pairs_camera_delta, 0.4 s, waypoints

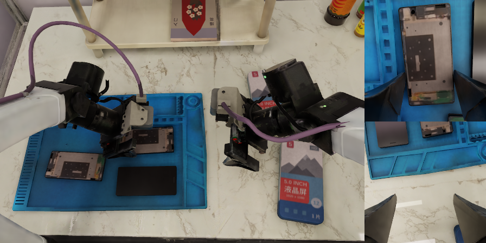R 99 45 648, -72 23 66, 12 -89 44, 86. L -117 44 740, 69 32 64, -1 90 -44, 70. Camera 701, -5 -45 -89

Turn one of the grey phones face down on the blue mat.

R: position x=-1 y=-1 z=-1 rotation rx=+0.0 ry=-0.6 rz=+0.2 grip=+1 | L: position x=+2 y=+2 z=-1 rotation rx=-0.9 ry=+1.0 rz=-0.3 grip=-15
